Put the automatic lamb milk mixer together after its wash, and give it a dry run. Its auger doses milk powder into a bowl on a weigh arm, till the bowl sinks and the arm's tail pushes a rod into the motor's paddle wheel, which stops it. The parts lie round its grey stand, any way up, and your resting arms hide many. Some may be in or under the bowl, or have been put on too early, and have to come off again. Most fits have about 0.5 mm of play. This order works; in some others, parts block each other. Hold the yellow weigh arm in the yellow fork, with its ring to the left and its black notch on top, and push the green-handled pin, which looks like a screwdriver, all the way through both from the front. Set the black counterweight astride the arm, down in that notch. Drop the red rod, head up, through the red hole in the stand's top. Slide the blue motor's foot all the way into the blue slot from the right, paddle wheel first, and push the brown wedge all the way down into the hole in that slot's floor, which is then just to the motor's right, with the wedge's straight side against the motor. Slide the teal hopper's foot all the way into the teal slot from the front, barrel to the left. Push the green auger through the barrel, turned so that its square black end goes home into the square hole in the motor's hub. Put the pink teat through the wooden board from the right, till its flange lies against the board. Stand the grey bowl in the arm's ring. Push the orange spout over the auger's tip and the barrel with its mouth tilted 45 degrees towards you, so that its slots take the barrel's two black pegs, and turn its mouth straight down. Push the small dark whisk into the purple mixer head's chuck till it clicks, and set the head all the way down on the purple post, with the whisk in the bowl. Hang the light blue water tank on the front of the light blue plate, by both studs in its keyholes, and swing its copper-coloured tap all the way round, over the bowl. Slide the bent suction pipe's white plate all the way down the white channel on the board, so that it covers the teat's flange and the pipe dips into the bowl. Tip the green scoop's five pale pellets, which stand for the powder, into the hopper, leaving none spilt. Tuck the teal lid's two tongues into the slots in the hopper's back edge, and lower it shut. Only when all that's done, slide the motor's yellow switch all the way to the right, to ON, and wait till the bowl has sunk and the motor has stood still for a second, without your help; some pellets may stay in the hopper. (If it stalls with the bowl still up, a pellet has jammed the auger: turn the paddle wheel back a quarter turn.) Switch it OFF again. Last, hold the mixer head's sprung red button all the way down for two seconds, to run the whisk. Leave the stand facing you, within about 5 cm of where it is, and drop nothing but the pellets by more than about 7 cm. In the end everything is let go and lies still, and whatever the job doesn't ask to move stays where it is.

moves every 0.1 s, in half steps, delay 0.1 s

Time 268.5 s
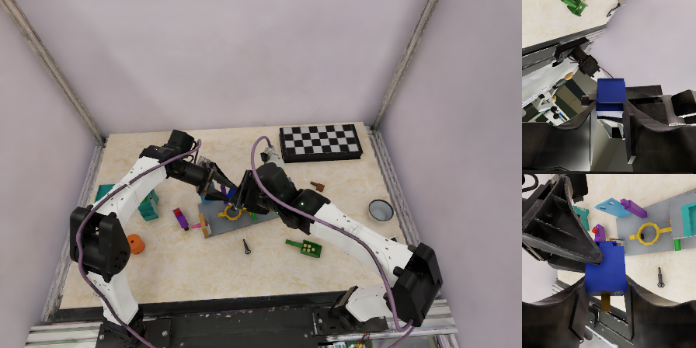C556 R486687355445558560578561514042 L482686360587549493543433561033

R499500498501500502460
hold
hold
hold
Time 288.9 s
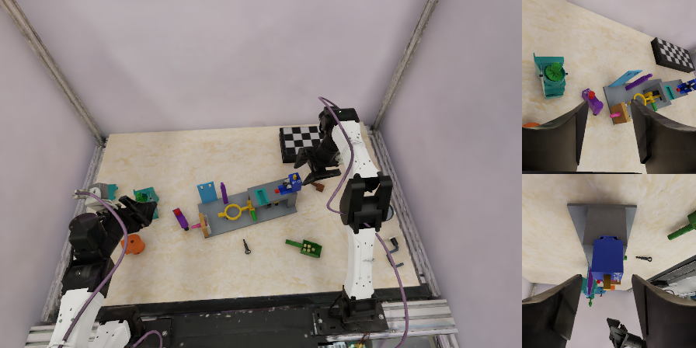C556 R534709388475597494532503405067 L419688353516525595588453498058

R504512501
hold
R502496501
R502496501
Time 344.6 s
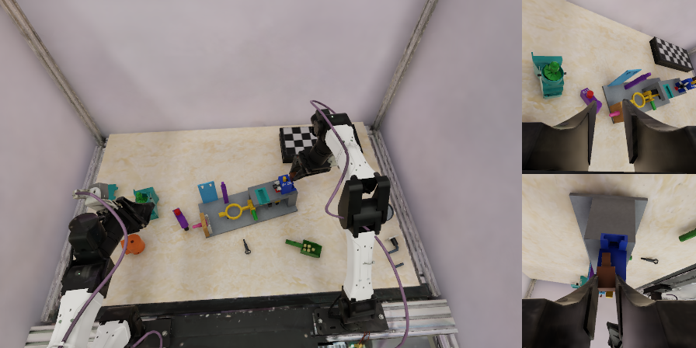C556 R528710389473596500533509406022 L419688352517525595588452497036

R498514480487502498490
R498514480487500498490
R499512484489500497490
R500506487491500498490
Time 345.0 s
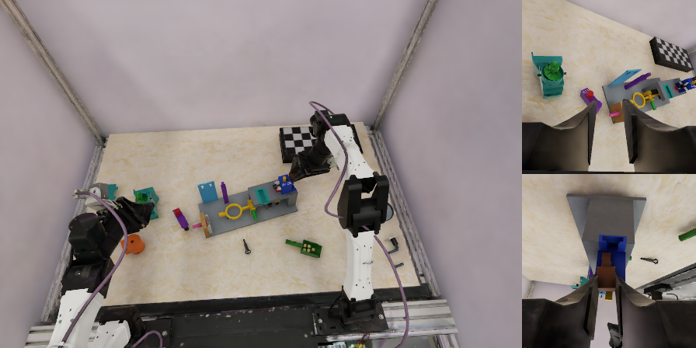C556 R528712388474596498533507406022 L419688352517525595588452497036

R502498491
R501494496
R500492500
R501492502
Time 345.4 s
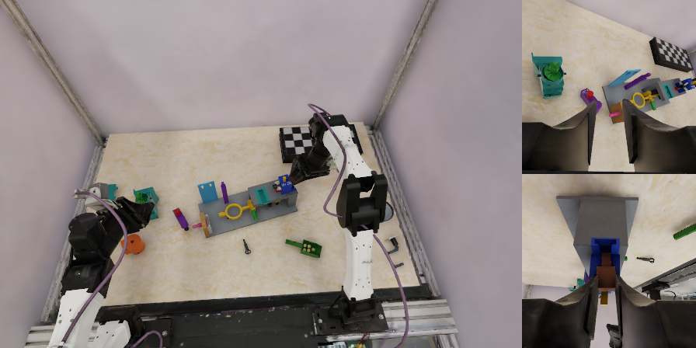C556 R528713386475597494533503406022 L419687352517525595588452497036

R499492502
R499492502
R499492504
R499492504
R499492504
R499492504
R501494504
R501496502
hold
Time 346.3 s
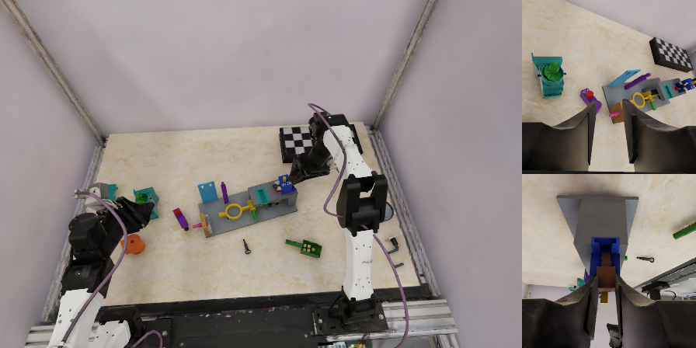C556 R528713386475597494533503406022 L419687352517525595588452497036

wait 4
R501500502
hold
R501502502
R500504500
R500506500
R499510498
R501512498
R501516496
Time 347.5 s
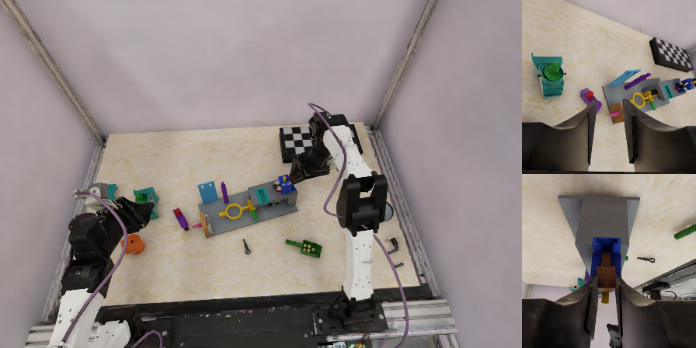C556 R528713387475597495533503406022 L419687352517525595588452497036

R501512498
R501508498
R501504498
R501504496
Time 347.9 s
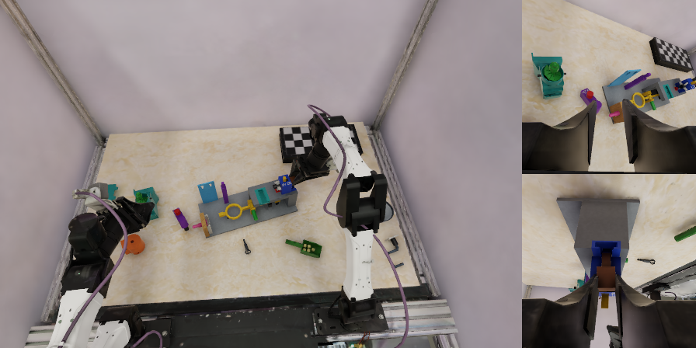C556 R528714387475597494533503406022 L419687352517525595588452497036

R501504496
R501504496
R501502496
hold
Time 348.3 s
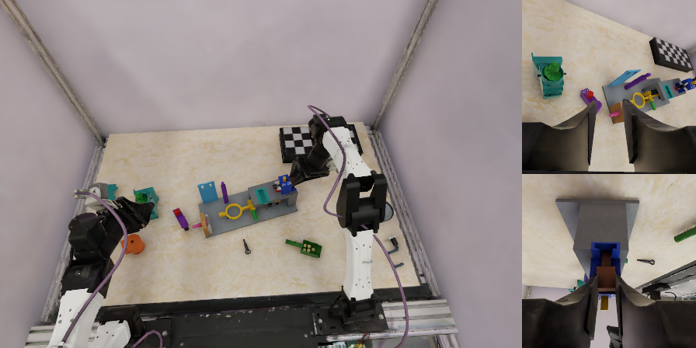C556 R528715386475597494533503406022 L419687352517525595588452497036

hold
hold
hold
hold
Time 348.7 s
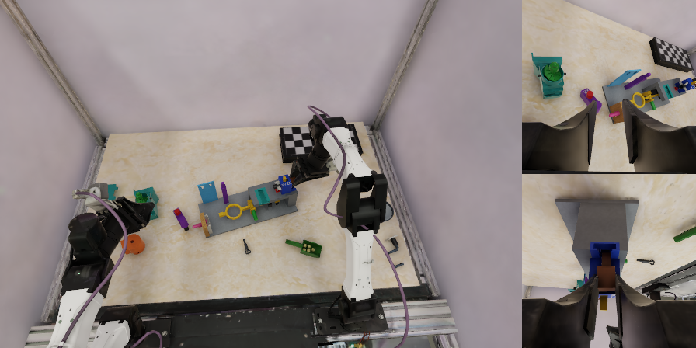C556 R528715386475597494533503406022 L419687352517525595588452497036

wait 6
R500502500
R500504500
R500506500
R500508500
R501506502499500498490
R501506502
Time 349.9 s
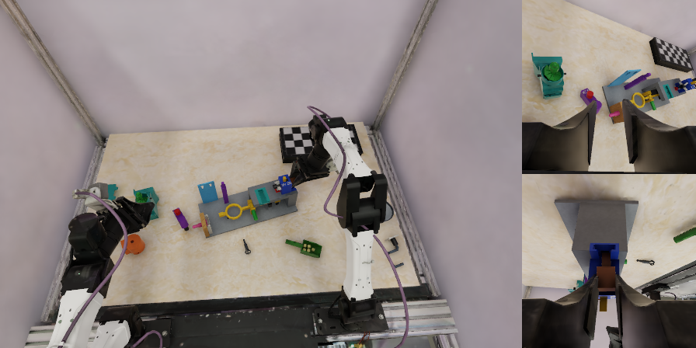C556 R528715386475597494533503406022 L419687352517525595588452497036

R499506502
R499506502
R499508502
R498510501
R498512501
R498512501
R498514501
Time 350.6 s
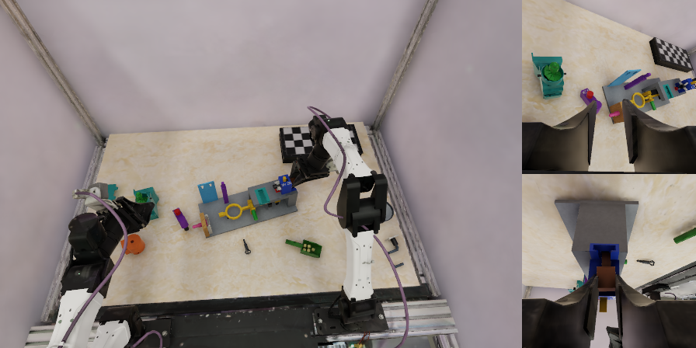C556 R528715386475597494533503406022 L419687352517525595588452497036

R498516501
R498518501
R500500500500500500490
hold
